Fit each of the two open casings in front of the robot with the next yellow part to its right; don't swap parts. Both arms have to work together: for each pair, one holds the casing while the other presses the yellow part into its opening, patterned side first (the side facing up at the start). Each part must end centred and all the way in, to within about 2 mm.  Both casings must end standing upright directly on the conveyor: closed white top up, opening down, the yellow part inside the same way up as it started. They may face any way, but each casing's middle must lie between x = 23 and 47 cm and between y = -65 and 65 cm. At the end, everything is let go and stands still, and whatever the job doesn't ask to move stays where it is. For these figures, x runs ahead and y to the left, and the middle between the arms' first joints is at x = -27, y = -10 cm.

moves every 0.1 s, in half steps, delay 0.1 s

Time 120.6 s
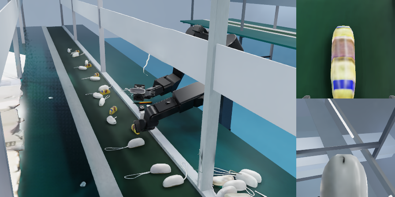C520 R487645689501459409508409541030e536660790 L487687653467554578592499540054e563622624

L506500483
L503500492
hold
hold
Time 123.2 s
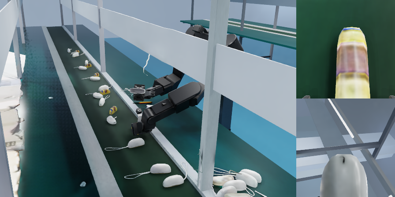C520 R487645689501459409508409541030e536660790 L483694659465555576591501541054e557624630

hold
hold
hold
L501500503500498500479
L502500505500498500479
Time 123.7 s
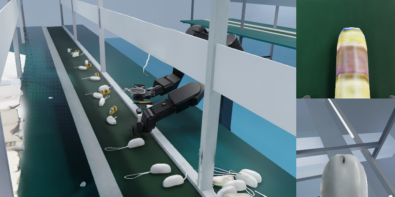C520 R487645689501459409508409541030e536660790 L483695658465556575591501542049e557624630

L504496508504500501471
L504498501502502501484
L501498496500500500492
L501500492496500499494
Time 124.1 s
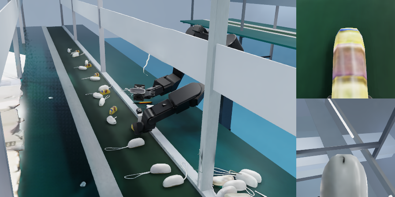C520 R487645689501459409508409541030e536660790 L483695660465553577591500542021e558625631

L500498494497500501494
L500498494499500502494
L501476498500500500504
L499454497
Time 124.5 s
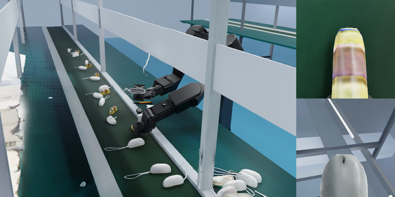C520 R487645689501459409508409541030e536660790 L483695660466555576591499542021e559625630

L499448491492500518500
L505462487479500531500
L518468496478502533500
L515460505478504533500
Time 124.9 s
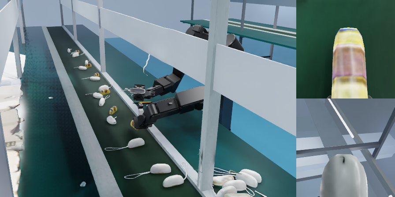C520 R487645689501459409508409541030e536660790 L483688658458559569590514542021e569628624

L507446509479506537500
L510444508477506536500
L520452503474504533500
L521452505476504532500
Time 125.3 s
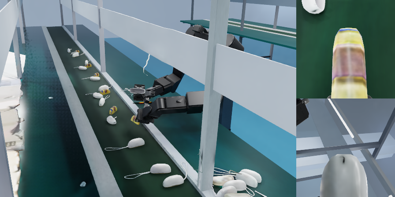C520 R487645689501459409508409541030e536660790 L484679659445559559584542536021e581632619

L520450509476504532500
L518446508475502534500
L522446510476504532500
L524448510476504532500
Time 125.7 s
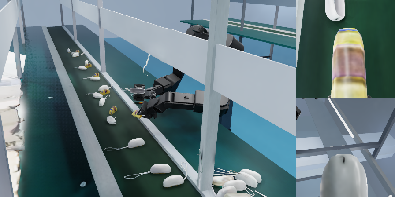C520 R487645689501459409508409541030e536660790 L486670660433555549572565525021e590633616

L521448512476502532500
L526450516476504532500
L524448515474504531500
L525450513475502529500
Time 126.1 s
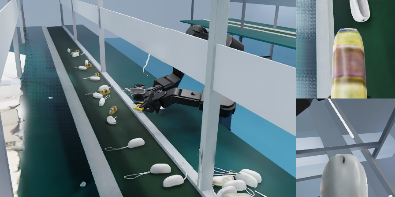C520 R487645689501459409508409541030e536660790 L489661661421546540554583511021e597633614

L524452517477504530500
L527456520477504530500
L527462520475504529500
L527464520476504527500
